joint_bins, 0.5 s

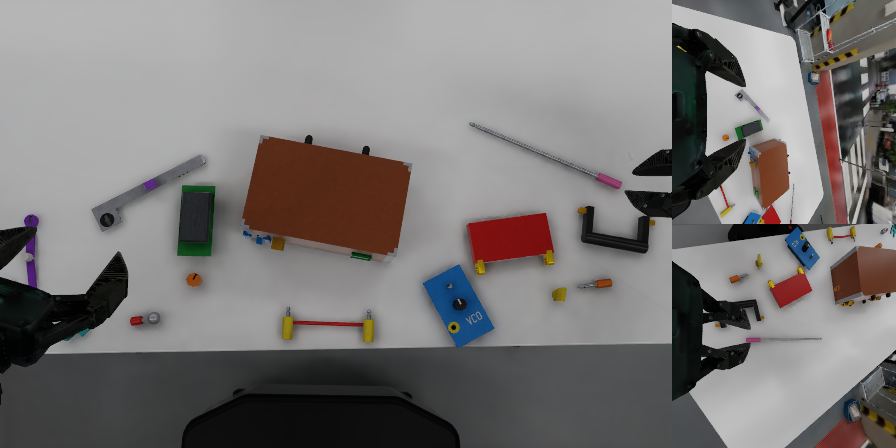R joints -59 -65 73 -68 -25 12 57, 507 -432 64, 21 36 -91, 91 -41 5, 29. L joints -53 99 -72 -143 97 19 33, 397 270 198, 68 -19 -71, -26 -97 0, 96. Camera 303 -1 843, 17 -1 -98, 2 -100 2

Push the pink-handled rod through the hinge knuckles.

113 148 135 159 145 129 152 72 128 128 128 128 128 128 128 255
